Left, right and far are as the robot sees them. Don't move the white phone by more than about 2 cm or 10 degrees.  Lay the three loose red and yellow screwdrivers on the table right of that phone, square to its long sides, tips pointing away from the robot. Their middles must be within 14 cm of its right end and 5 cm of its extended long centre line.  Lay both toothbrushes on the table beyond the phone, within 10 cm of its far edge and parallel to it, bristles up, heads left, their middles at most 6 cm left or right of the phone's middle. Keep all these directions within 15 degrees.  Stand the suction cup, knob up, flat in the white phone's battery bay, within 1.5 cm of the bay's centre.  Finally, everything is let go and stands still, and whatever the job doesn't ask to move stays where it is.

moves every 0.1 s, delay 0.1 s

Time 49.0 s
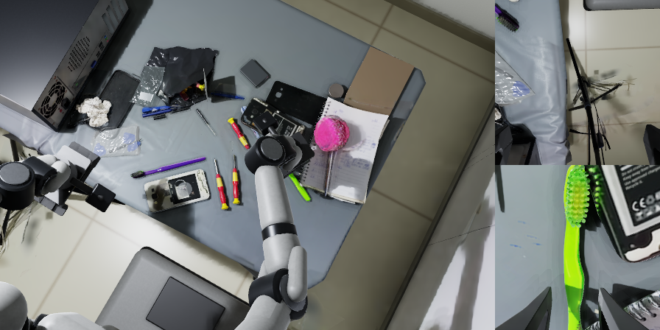C578 R516855325500600501583499555032e507770249 L405814306501600498449499414090e346713263

R500512497
R499511498
R499509498
R498506499500499501468
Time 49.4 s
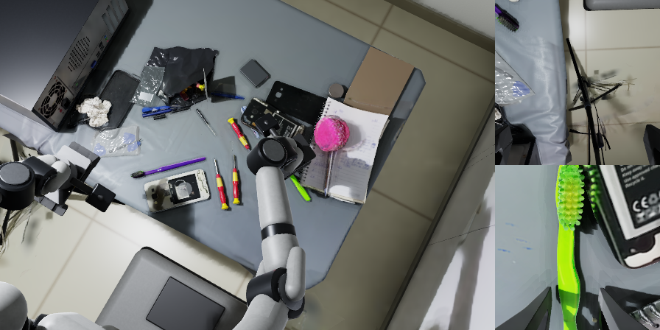C578 R516858325500600500583499555032e506771250 L405814306501600498449499414090e346713263

R499504499500499501468
R500503498499500500484
R500502498499500500488
R498499496499500501488
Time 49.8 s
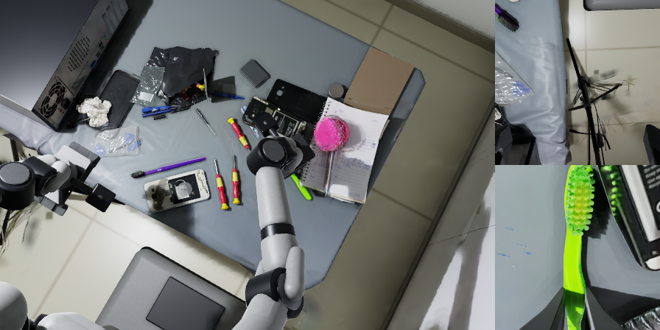C578 R516858326500600501583499556013e506771249 L405814306501600498449499414090e346713263

R496497495499500501488
R496491495
R496488495
R495481497499494501490
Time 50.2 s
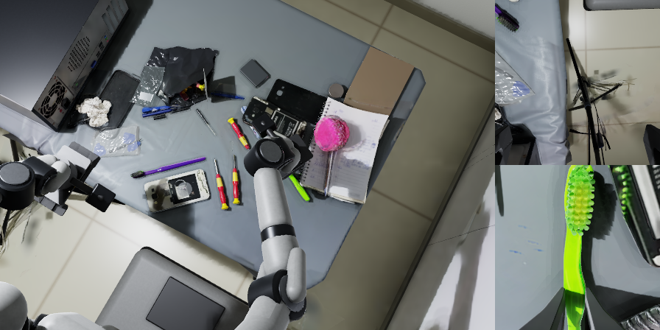C578 R515856325500600501583499556013e507771248 L405814306501600498449499414090e346713263

R491477498500487500490
R494485498500491501490
R500495498
R502502495
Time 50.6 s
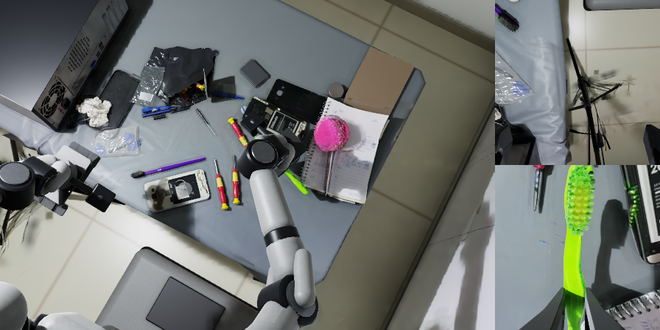C578 R511849326501600502575498566013e511767246 L405814306501600498449499414090e346713263

R501503495
R499503496
R498503497
R500502498
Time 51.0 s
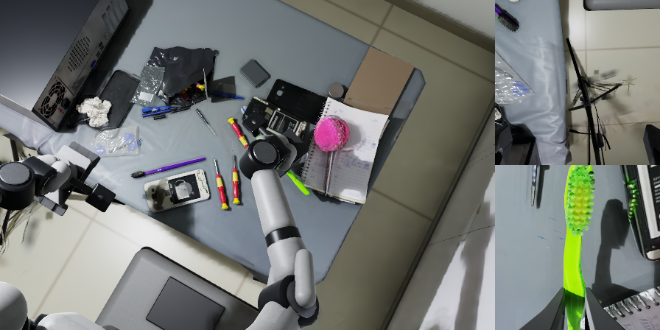C578 R512849325500600501575499566013e511767246 L405814306501600498449499414090e346713263

hold
hold
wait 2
R482496501500494500490
R464492503500488500490
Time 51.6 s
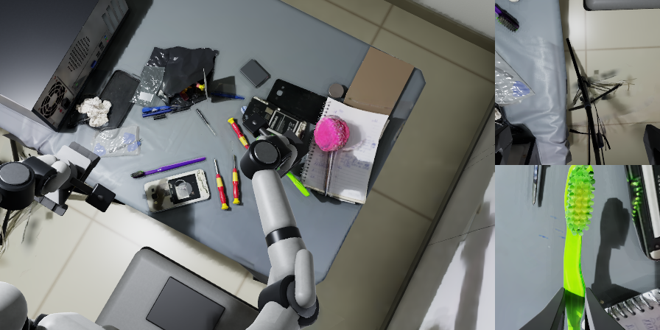C578 R511850324500600500574500567013e510767247 L405814306501600498449499414090e346713263

R446492506500480500490
R439492511501475500490
R436494512501471500490
R439495511502471499490
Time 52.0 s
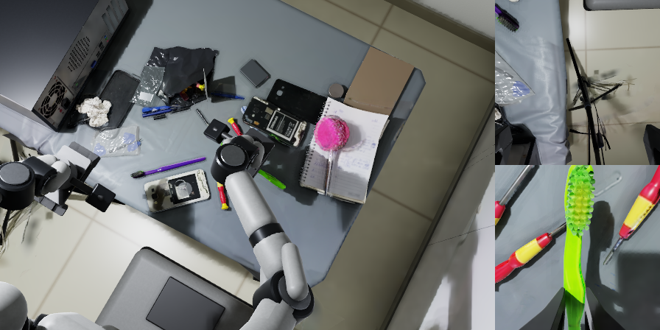C578 R491849325499600498553502585013e508766248 L405814306501600498449499414090e346713263

R441495511502471499490
R440495510501470500490
R438495511502470500490
R440496511502472499490
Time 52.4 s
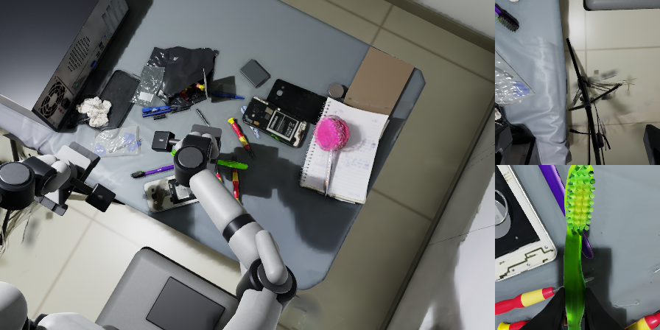C578 R466848328499600499513501599013e500765254 L405814306501600498449499414090e346713263

R443503509501476499490
R445508509501479500490
R463518504501486500490
R479525501501492500490
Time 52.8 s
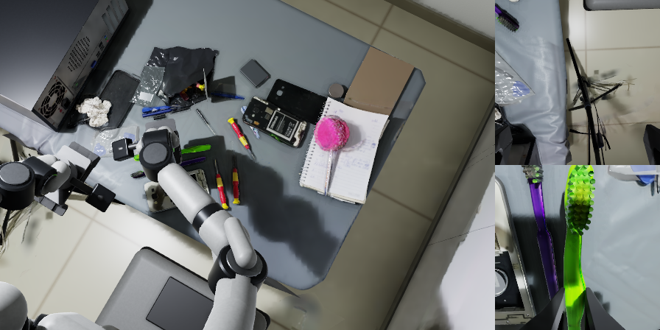C578 R446851331500600499481501598013e489765259 L405814306501600498449499414090e346713263

R493519502501497500490
R497511502
R496505504
R494502505503498500490
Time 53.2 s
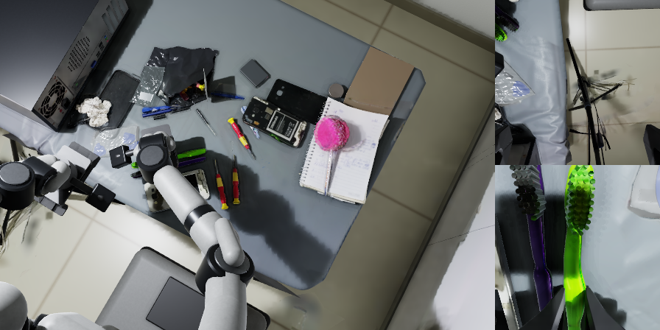C578 R443858330501600498476502597013e484768260 L405814306501600498449499414090e346713263

R496502504
R499502504
R499502503
R499502502
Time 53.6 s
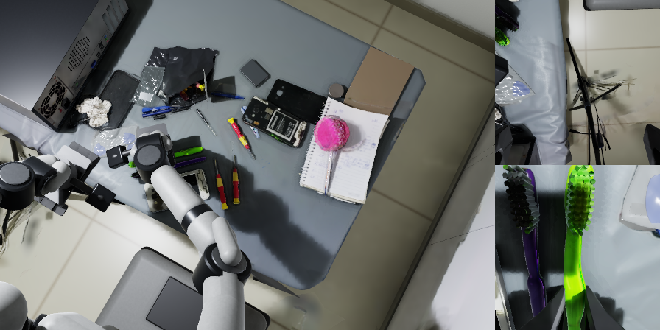C578 R442858330501600499475501597013e483769260 L405814306501600498449499414090e346713263

R499502502
R499501503
R499501503
R500502501
hold
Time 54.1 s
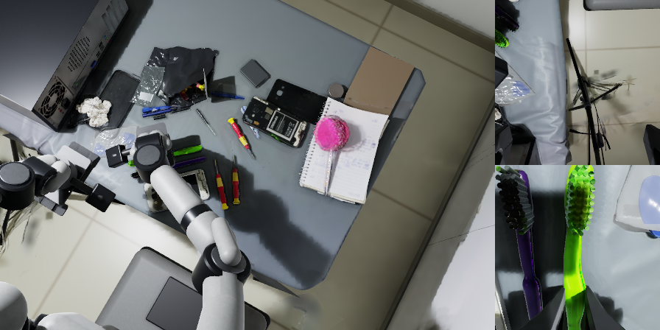C578 R442858331500600500475500597013e482769260 L405814306501600498449499414090e346713263

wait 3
R500500500500500500518
R500500500500500500518
R500496500500500500515
R500491502
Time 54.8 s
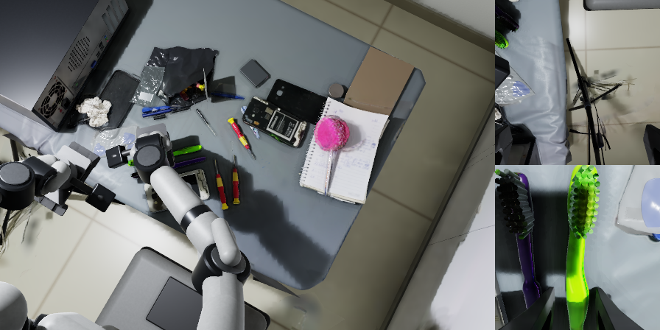C578 R442859331500600500475500597029e483769260 L405814306501600498449499414090e346713263

R504480502500503500500
R507470502501505500500
R529472507501514500500
R551480511501522500500
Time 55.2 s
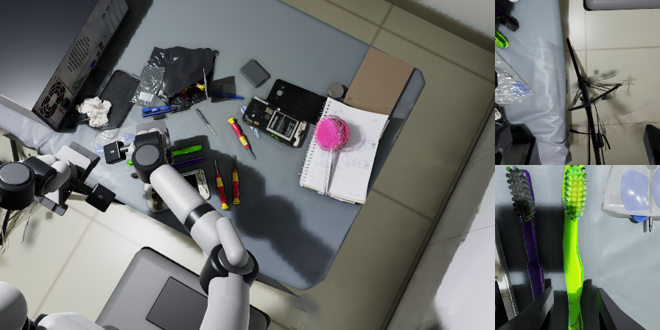C578 R443851332498600502480497598030e487767259 L405814306501600498449499414090e346713263

R565491513502528498500
R562497513503529498500
R555498514503529500506
R553499513503529500506
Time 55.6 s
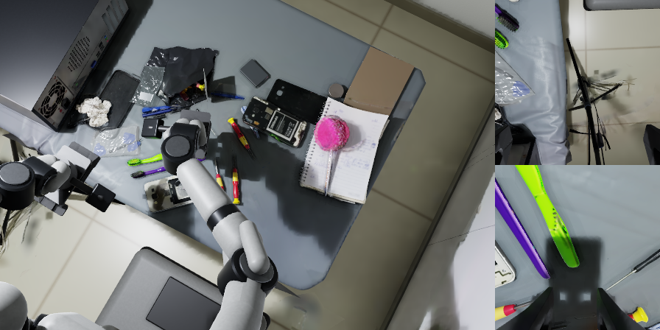C578 R466847338502600507519493598031e494766257 L405814306501600498449499414090e346713263

R551505510502525499505
R546509509501521499500
R528514507501514499500
R510516507502508500500
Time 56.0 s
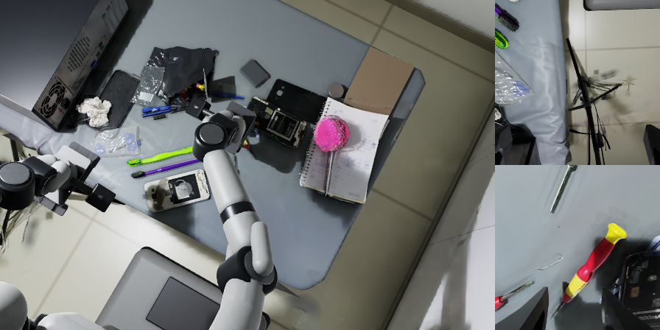C578 R489851342506600508551490585037e493766258 L405814306501600498449499414090e346713263

R497511504
R494501503
R497496504
R498495504
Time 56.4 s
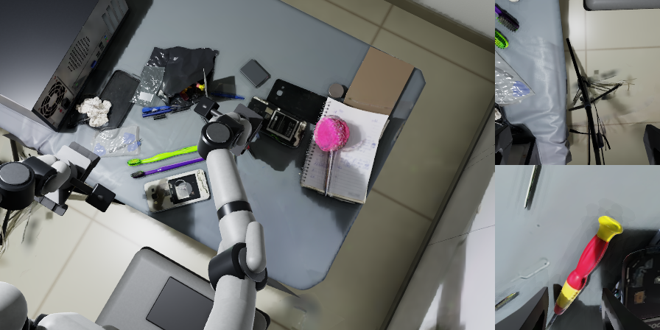C578 R490855342506600508556490583037e490768260 L405814306501600498449499414090e346713263

R498495504
R499496503
R499497502
R499498501
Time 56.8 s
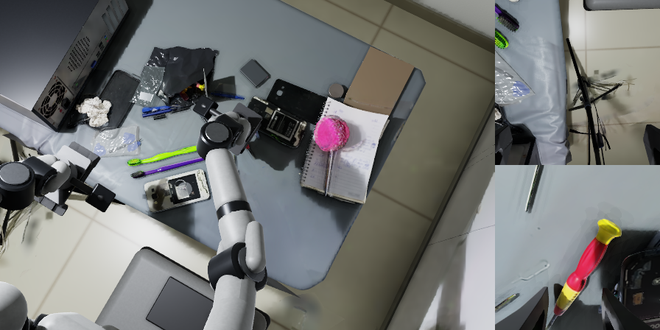C578 R489855343505599508555490583037e489768260 L405814306501600498449499414090e346713263

hold
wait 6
R501503500
R501506500
R501508501
